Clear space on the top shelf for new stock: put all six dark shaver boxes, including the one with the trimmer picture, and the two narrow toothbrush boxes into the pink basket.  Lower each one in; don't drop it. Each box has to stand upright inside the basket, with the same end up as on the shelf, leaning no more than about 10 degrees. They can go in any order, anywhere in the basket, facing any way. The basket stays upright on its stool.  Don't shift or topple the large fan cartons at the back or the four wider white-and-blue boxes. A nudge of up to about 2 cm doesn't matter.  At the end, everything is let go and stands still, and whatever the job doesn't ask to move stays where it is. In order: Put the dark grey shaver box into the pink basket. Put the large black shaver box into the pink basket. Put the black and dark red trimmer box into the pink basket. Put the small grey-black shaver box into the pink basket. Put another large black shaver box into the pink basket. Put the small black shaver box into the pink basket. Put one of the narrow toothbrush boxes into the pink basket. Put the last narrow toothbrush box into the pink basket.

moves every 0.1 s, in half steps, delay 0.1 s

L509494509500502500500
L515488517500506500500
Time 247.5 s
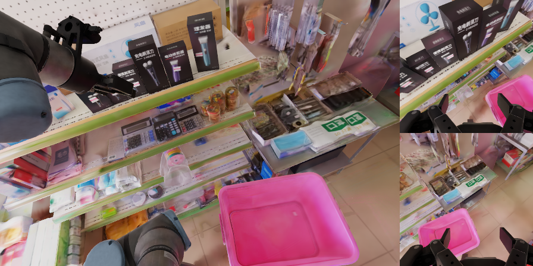C553 R602582295515586548595500470087 L431582351516587547596499471087

L533472538499514503500
L550458556499524503500
L572444579498540505500
L589432597496556506500
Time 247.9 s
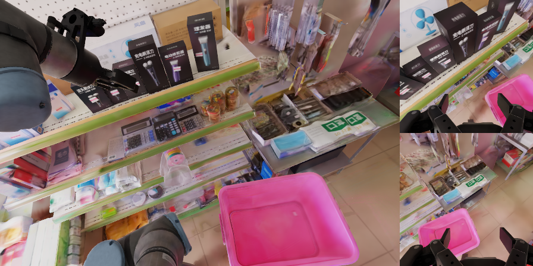C553 R602582295515586548595500470087 L435579355518587545593499464087

L599428608495568509500
L603430613493578510500
L603434613493582510500
L602440609493586510500
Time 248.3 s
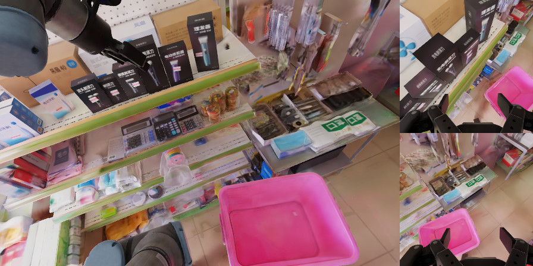C553 R602582295515586548595500470087 L447570368527589537579501439087

L600446610493586510500
L599450608493586510500
L601458612493586510500
L602462616493588510500
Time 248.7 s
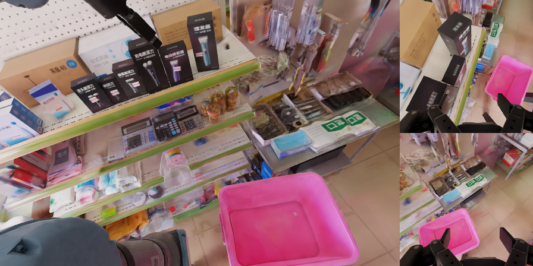C553 R602582295515586548595500470087 L458563382534591523553502415087

L608472624493586510500
L614482632493586510500
L613496635495576509500
L612506631497566508500
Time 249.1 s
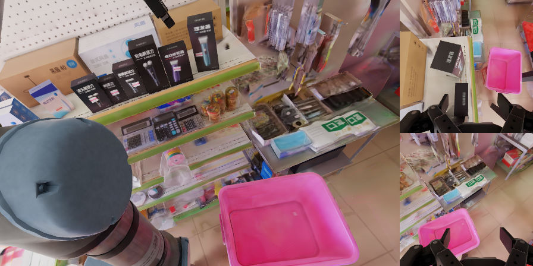C553 R602582295515586548595500470087 L471560397536593508520501402087

L598520615498548505500
L584530600497532504500
L562536572499518503500
L543538550498510501500
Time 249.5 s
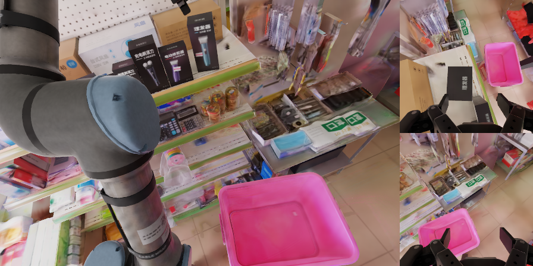C553 R602582295515586548595500470087 L482562411535594500501500400087

L527530529
L514520516
L509510509
L504504505
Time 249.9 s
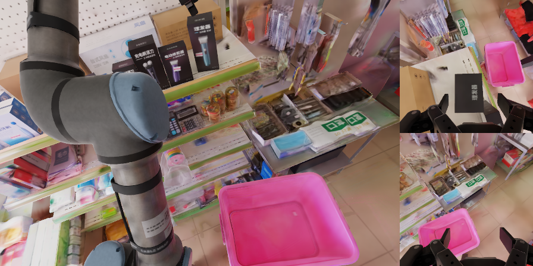C553 R602582295515586548595500470087 L485565414534594499499499400087

L504502503
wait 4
L504508503
L509516505502498499500
L509538505500498496500
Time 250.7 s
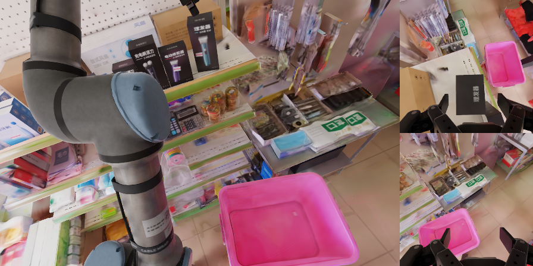C553 R602582295515586548595500470087 L486566415534594499499499400087

L508556503501496493500
L504564500501496493500
L502570499500498496500
L499560498
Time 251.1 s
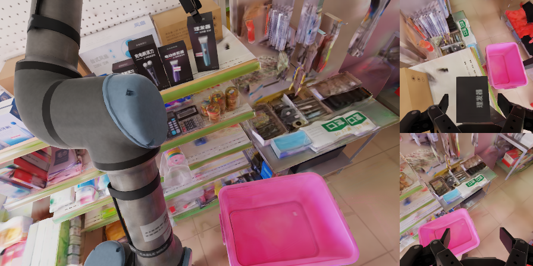C553 R602582295515586548595500470087 L487573416537593500500500400087

L499550498
L499534498499500498460
L499520498500500500460
L497510499500500500460
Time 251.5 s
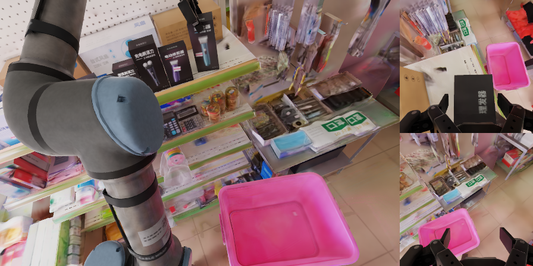C553 R602582295515586548595500470087 L487579415537593500500500400087

L497504499
L497500499500498500460
L497500499500498500460
L497500499500498500460
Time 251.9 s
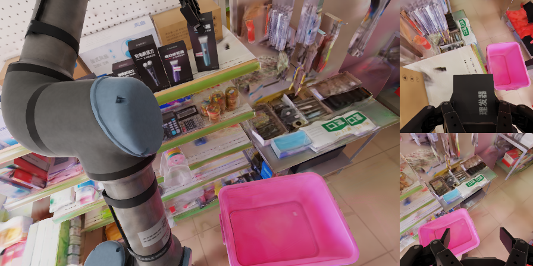C553 R602582295515586548595500470087 L487579415537593500500500400061

L497500499500498500460
hold
hold
hold
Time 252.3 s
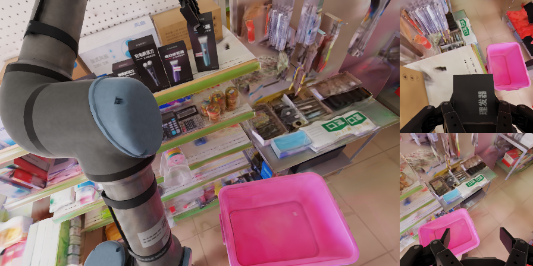C553 R602582295515586548595500470087 L487579415537593500501500400061

hold
L500490500
L500480500
L502460499
L503444501
L503442501
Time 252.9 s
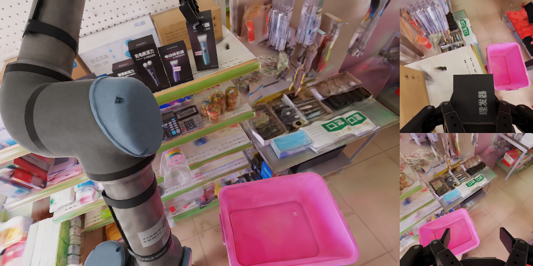C553 R602582295515586548595500470087 L487576415537593500501500400061

L503444501
L502460499
L502474499
L502486499
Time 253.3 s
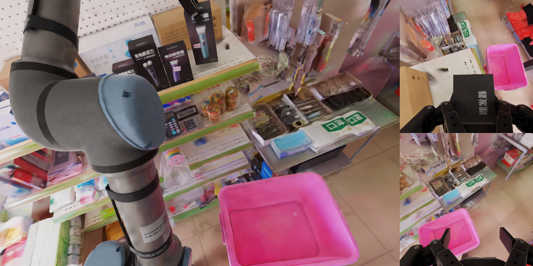C553 R602582295515586548595500470087 L487570415537593500501500400061

L503492501
hold
hold
hold
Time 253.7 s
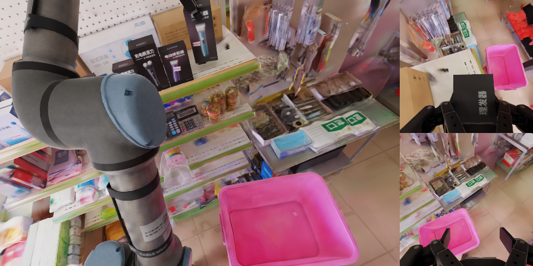C553 R602582295515586548595500470087 L487569415537593500501500400061

hold
hold
hold
hold
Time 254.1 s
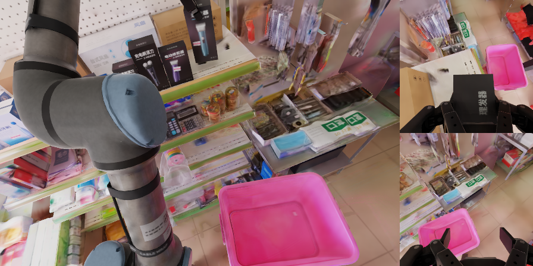C553 R602582295515586548595500470087 L487569415537593500501500400061

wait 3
L506500489
L513500476
L530498451
L546494428
L569492393
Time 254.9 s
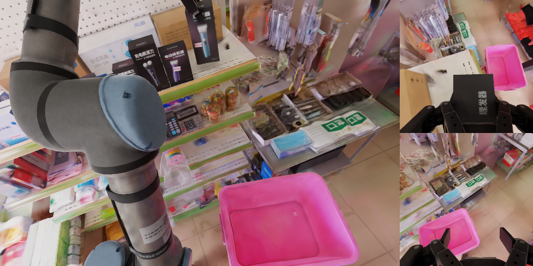C553 R602582295515586548595500470087 L489569412537593500501500400061

L587492365
L604494339
L614498323
L622518317
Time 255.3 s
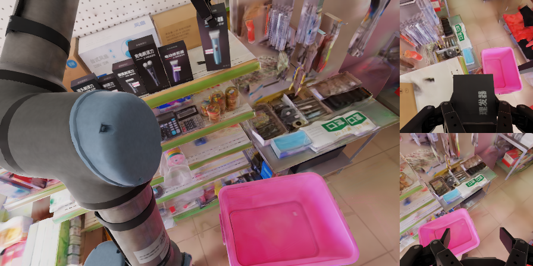C553 R602582295515586548595500470087 L500568396537593500501500400061

L627538317
L629570327
L630594338500498500490
L627622355
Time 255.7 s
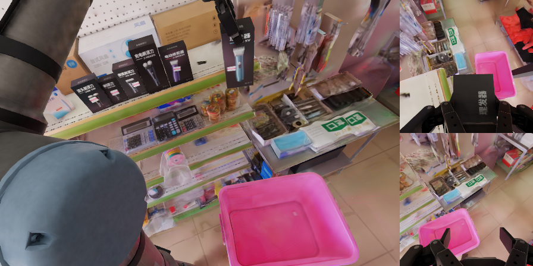C553 R602582295515586548595500470087 L516574374537593500501500400061

L622642368500496500490
L617662386
L611674397500494500490
L606686411502494499490
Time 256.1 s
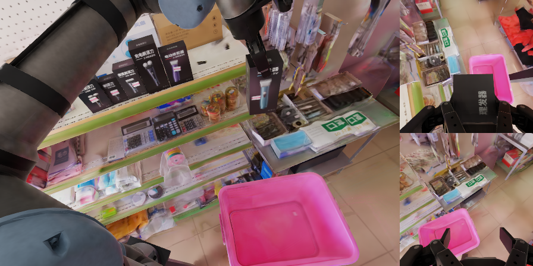C553 R602582295515586548595500470087 L531592359537593500502499400061

L602692421502494499490
L599698428502494499490
L597702433
L596706436500494500490
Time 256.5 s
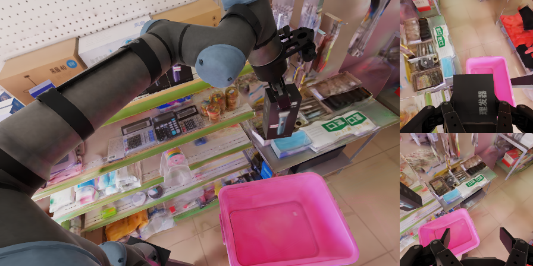C553 R602582295515586548595500470087 L543615350538593502504500400061

L597706437
L595706438
L595706438500494500490
L593708439
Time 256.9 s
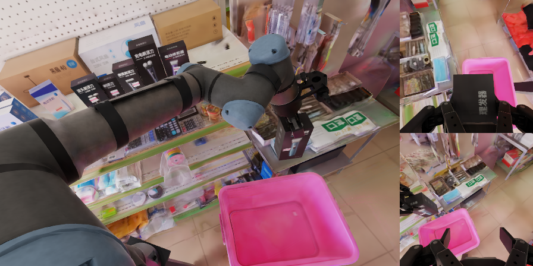C553 R602582295515586548595500470087 L555639343538593502506500400061

L591708440
L588712443500494500490
L585712445
L579716448
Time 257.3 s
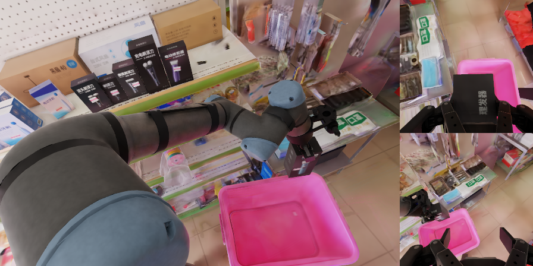C553 R602582295515586548595500470087 L566664336538593503508500400061

L576718449
L569720454500496500490
L566724456
L560724463
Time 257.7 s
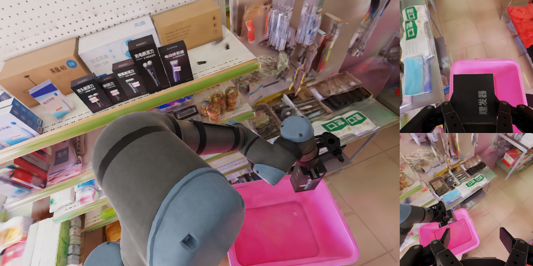C553 R602582295515586548595500470087 L575691330537593503509500400061

L555726466
L548728471
L543730473
L534732478
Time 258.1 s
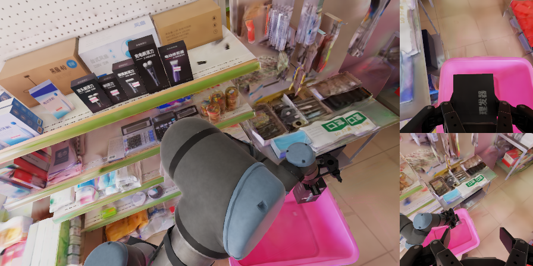C553 R602582295515586548595500470087 L581718326537593503510500400061

L529734482
L520736486
L514736491
L508730494
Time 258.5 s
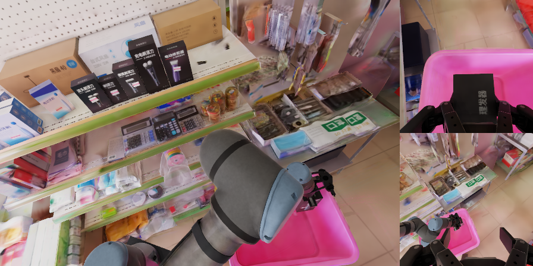C553 R602582295515586548595500470087 L585746324537593503510500400061

L503722496
L501704497
L499688498
L500666500
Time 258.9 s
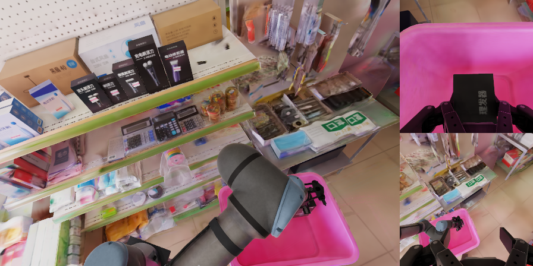C553 R602582295515586548595500470087 L585772324537593503510500400061

L500648500
L500624500
L500606500
L500580500
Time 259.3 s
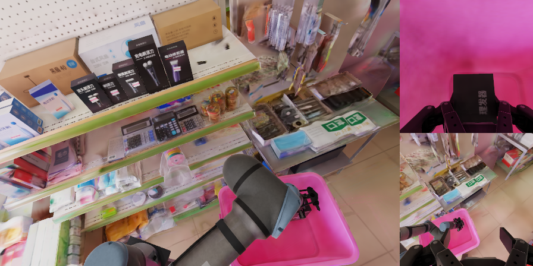C553 R602582295515586548595500470087 L585789323537593503510500400061

L501562502
L501542502
L501530502
L499520503
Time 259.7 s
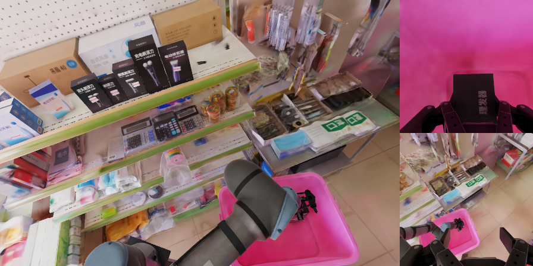C553 R602582295515586548595500470087 L585796323537593503510500400061

L499514503
L499508503500500500526
L501506502500500500526
L501504502500500500526
